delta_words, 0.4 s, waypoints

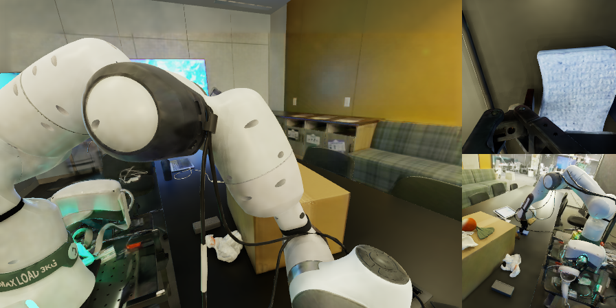R 211 610 219, -3 100 -1, -28 0 96, 74. Camera 613, -2 31 95, 100 6 0

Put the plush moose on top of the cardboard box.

R right 11 up 43 away 12 tipright 1 open 11
